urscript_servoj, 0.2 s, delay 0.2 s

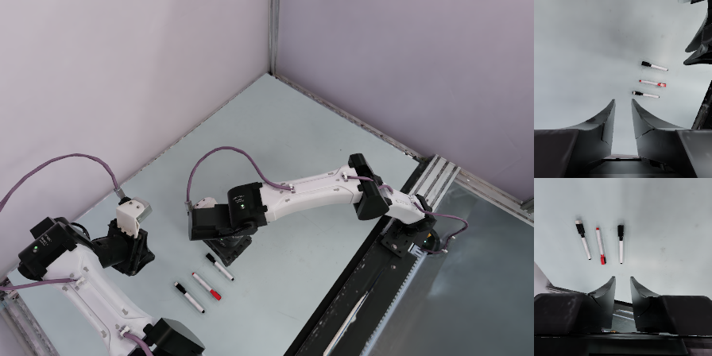R joints 51 139 132 -65 4 51, 314 114 101, 25 21 -94, 1 -98 -21, 30. L joints 2 137 139 -91 39 78, 456 242 156, 5 -63 -78, -97 -21 11, 29. Camera 110 202 834, 33 -38 -86, -76 -65 0
servoj([0.8963, 2.4283, 2.3121, -1.1398, 0.0666, 0.8958]) # right
rq_move(171) # right
servoj([0.0327, 2.3874, 2.4208, -1.5928, 0.6799, 1.3586]) # left
rq_move(173) # left

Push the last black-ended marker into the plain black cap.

halt
